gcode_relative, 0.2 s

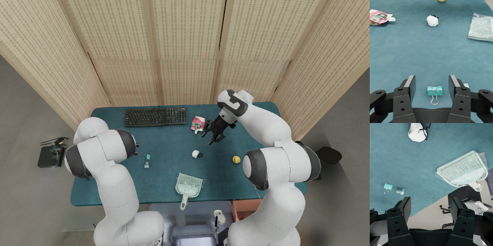R 481 -58 214, -42 57 -71, -81 -59 0, 50. L 448 354 111, 9 -85 -53, -99 -10 -1, 42. Camera -89 45 1193, 57 2 -82, 5 -100 1

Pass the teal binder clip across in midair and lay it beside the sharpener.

T1 G91 G1 X0.0 Y0.0 Z0.0 A0.0 B0.0 C0.0 S49.7
T2 G91 G1 X0.1 Y0.3 Z1.8 A0.0 B0.1 C-0.2 S42.5
